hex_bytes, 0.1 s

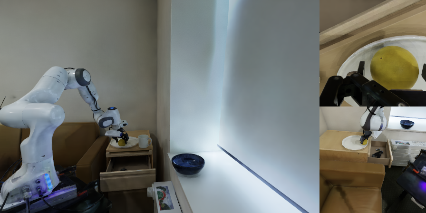R -328 504 1321, 11 94 33, -94 -1 34, 88. Camera 737, 0 14 99, 100 0 0

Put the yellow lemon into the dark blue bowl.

803801816800800800008
